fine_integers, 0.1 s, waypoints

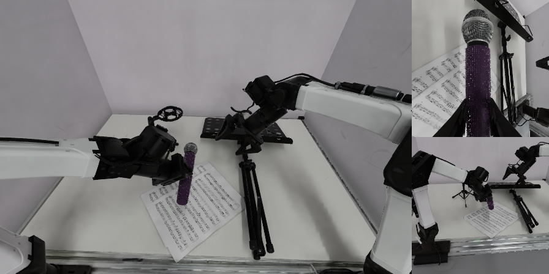R 323 -67 203, -4 65 -76, 2 76 65, 89. L 256 72 134, 41 -51 -75, -3 -83 55, 37. Camera -88 6 591, 75 0 -66, 2 -100 2
32303,-6724,20268,-128,-29057,-10645,8919,25634,7178,13409,25038,1281,5515,3668

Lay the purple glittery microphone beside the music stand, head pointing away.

33250,-3707,20268,-169,-29407,-10848,8862,26704,3196,16409,23473,2349,6063,0
